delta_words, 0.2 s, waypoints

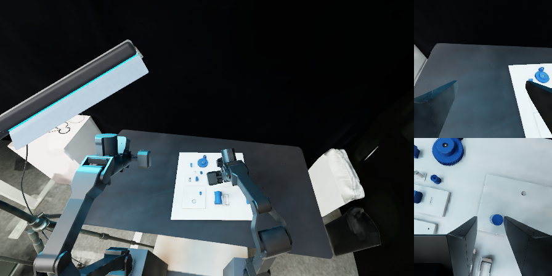R 96 782 432, -9 90 43, 98 0 22, 33. L -289 574 419, 5 63 78, 100 0 -6, 86. Camera 861, 1 75 66, 100 -1 0

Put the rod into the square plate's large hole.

R right 5 down 6 away 2 cw 1 open 2 L right 0 tipaway 0 open 1
